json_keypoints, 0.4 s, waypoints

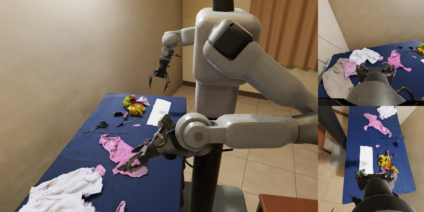R 294 -375 134, 20 30 -93, 98 -3 20, 89. L 287 330 197, 76 -22 -61, -27 -96 1, 89. Camera 95 880 707, 13 -87 -48, -99 -15 0
{"right": {"points": [270.1, -411.1, 245.7, 240.8, -373.0, 122.9, 347.9, -376.2, 145.0]}, "left": {"points": [195.4, 357.2, 270.3, 272.1, 277.7, 198.2, 301.6, 383.1, 196.6]}}

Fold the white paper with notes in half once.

{"done": true}
